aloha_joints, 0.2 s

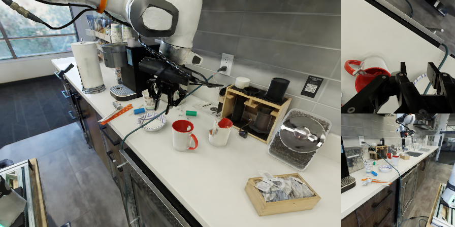R joints -4 10 -17 -98 7 99 -56, 544 -174 225, -14 13 -98, -52 83 19, 36. Camera 248 -580 519, 54 66 -53, 78 -63 2
[-0.078, 0.180, -0.288, -1.715, 0.122, 1.727, -0.973, 0.41]

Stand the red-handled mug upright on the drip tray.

[-0.102, 0.413, -0.249, -1.427, 0.113, 1.721, -1.348, 0.40]
